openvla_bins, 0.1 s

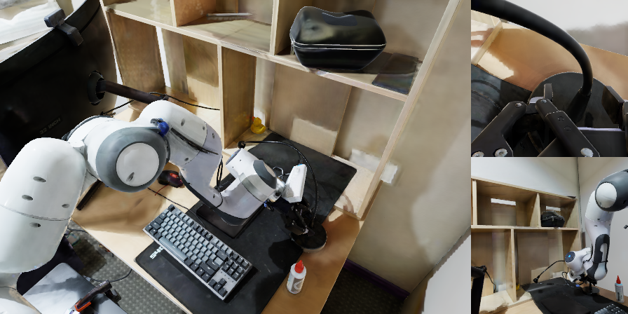R 242 217 978, 73 63 27, -30 65 -70, 56. Camera 886, 0 -74 -68

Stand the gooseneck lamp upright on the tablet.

128 128 129 129 128 128 149
